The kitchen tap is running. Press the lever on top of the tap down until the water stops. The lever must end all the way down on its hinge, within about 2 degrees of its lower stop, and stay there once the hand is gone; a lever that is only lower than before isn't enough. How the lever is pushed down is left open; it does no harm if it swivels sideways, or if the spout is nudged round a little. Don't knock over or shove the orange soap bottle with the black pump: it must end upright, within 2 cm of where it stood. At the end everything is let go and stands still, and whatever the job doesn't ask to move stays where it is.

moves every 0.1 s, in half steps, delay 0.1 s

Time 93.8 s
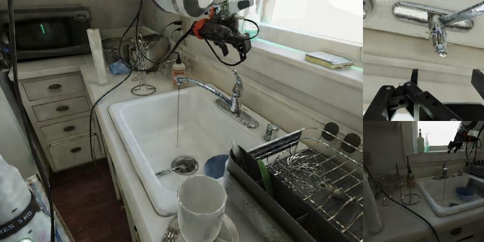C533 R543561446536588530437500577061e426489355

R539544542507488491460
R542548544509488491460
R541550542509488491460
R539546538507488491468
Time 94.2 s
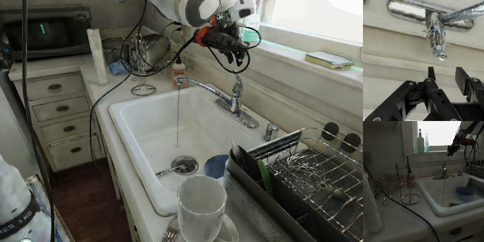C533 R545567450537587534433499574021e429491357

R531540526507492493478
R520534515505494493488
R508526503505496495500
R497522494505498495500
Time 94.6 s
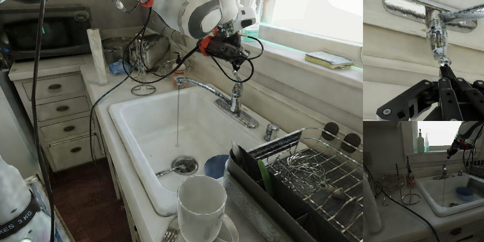C533 R547572451537585536431500572000e431492358

R490524486
R483524479
R479522477
R479520477
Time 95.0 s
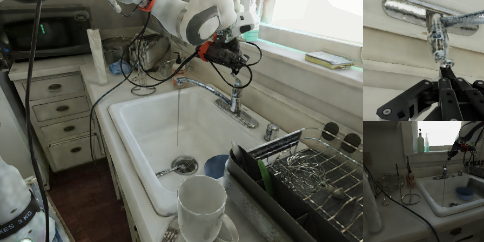C533 R546575449538585537431499573000e431492357

R480516481
R486512486
R484514486
R482520483
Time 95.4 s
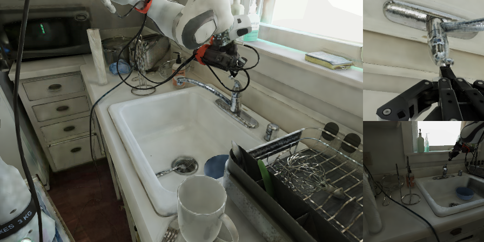C533 R545576448539584538431499573000e430491356

R480524481
R479528479
R479528479
R479530479
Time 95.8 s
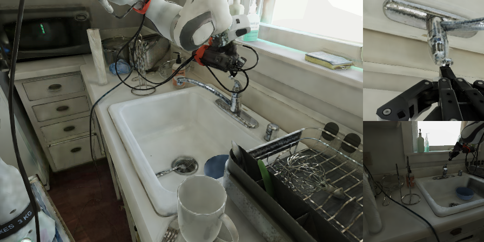C533 R544576447540583539431499573000e429490356

R481530479495498503500
R481530479495498503500
R480532481495498505500
R480532481495498505500
R480532481495498505500
R480532481495498505500
R495506493495498505500
R507482507495498505500
R511454510495498505540
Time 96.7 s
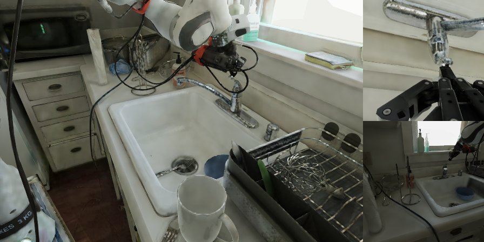C533 R544575447539583539431499572000e428490355

R516428514496498501540
R504400501498498500540
R490384484498500498540
R476390470498500498540
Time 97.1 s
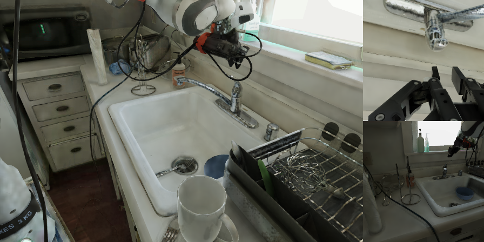C533 R544563448538584539430499571031e426488354

R467400459498500500540
R476438468498502500540
R485472478500502500535
R493498489500502500525
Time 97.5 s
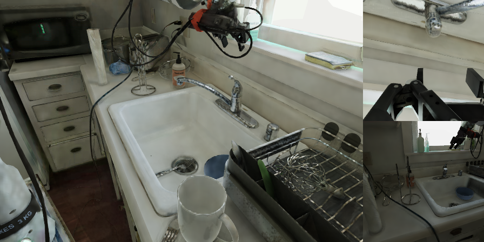C533 R540549444539584538430500571068e420485350

R499510496500502502516
R502508498500502500507
R504504499
R506502499
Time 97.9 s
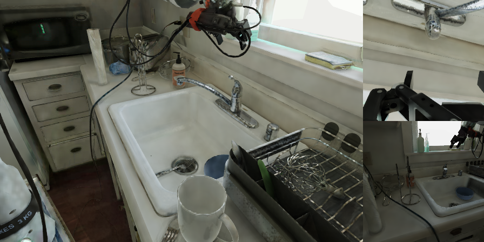C533 R539551443538585537430500571084e419484350

R506500501
R506500501
R506500503
R504500503
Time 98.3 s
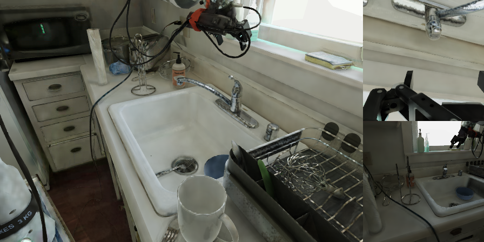C533 R539551443538585537430500572084e419484350

R504500503
R504500503
R504500503
hold
hold
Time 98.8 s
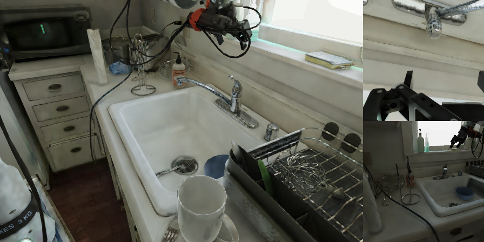C533 R540550443539584538431500572084e419484350

hold
hold
hold
hold
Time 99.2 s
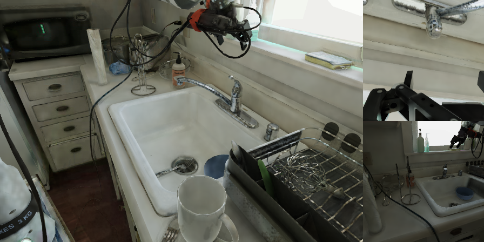C533 R540551443539584538431500572084e419485350

hold
hold
hold
hold
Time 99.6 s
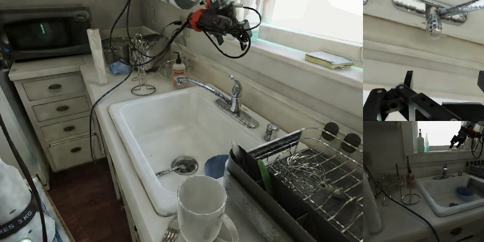C533 R540551443539584537431500572084e419485350

hold
hold
hold
hold
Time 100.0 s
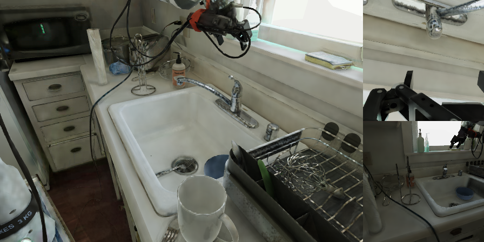C533 R540551443539584537431500572084e419485350

hold
hold
hold
hold
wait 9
done
